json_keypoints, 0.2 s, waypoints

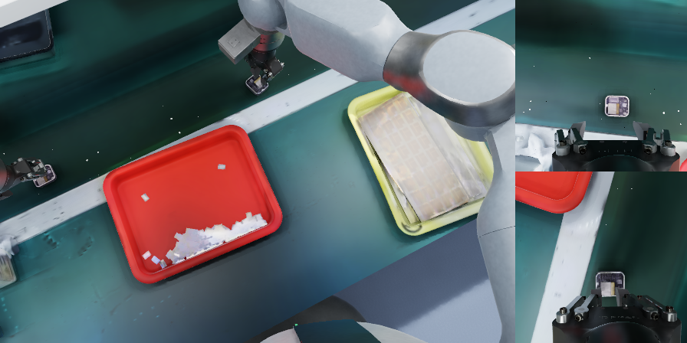R 617 9 33, 3 3 -100, 81 59 4, 20. L 425 486 80, 20 10 -97, 44 -90 0, 69. Camera 147 70 938, 28 -3 -96, -12 -99 0
{"right": {"points": [612.7, 5.9, 153.3, 600.4, -2.9, 32.6, 632.6, 20.7, 34.2]}, "left": {"points": [400.6, 473.6, 197.3, 444.7, 446.1, 80.4, 405.3, 525.8, 80.6]}}

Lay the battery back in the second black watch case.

{"right": {"points": [611.9, 6.0, 150.2, 601.5, -1.5, 29.7, 629.6, 19.1, 31.0]}, "left": {"points": [400.7, 473.7, 197.4, 444.8, 445.9, 80.4, 405.1, 526.1, 80.6]}}
